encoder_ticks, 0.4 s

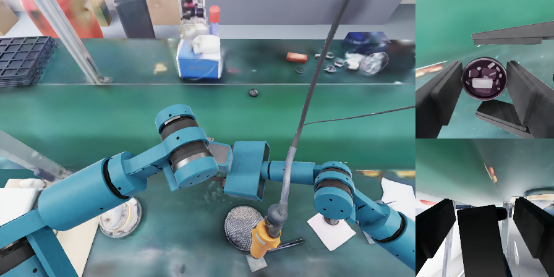R joints 138 -81 32 79 70 -43 -35, 546 -26 89, 27 83 -48, -96 26 -8, 57. L joints -137 -113 151 -64 -25 92 -52, 549 -19 94, 19 -14 -97, -27 -96 9, 39. Camera 324 -31 617, 51 2 -86, 1 -100 -2
3613,1132,2416,2942,2841,1562,1650,57,494,767,3770,1319,1764,3100,1460,39

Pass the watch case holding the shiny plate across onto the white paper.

3610,1122,2423,2936,2833,1555,1647,32,494,768,3770,1319,1764,3099,1460,31
